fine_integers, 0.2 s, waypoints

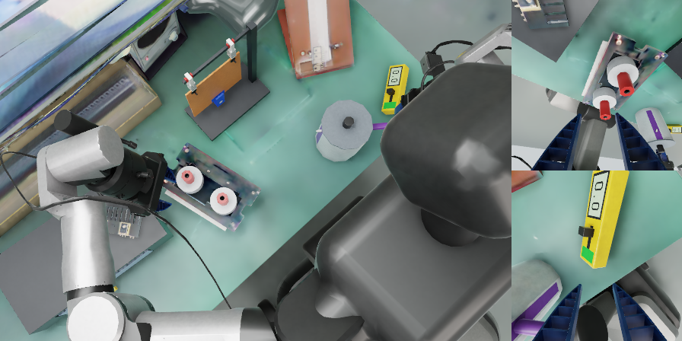R 145 -301 78, 20 13 -97, -66 -72 -23, 40. L 352 244 216, -27 -22 -93, 62 -78 1, 44. Camera 124 212 1202, 14 -13 -98, -67 -74 0
14548,-30060,7760,-27368,10772,-2123,4005,35237,24389,21642,28084,9770,-5116,4351

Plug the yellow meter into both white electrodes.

14665,-30753,7639,-26170,10893,-1395,3888,35232,24386,21634,28093,9775,-5112,4380
